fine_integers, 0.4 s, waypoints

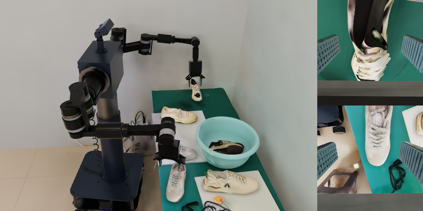R 441 -514 199, 3 25 -97, 99 -11 0, 82. L 573 507 62, 5 -16 -99, 95 30 0, 83. Camera 491 -1561 1277, -8 82 -56, 99 10 0
44124,-51378,19878,-22013,-19756,-2801,8191,57302,50702,6240,17778,24148,-1543,8293

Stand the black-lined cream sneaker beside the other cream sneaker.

44116,-51401,19877,-22074,-19797,-2884,8440,57332,50306,4292,17774,24138,-1546,8440
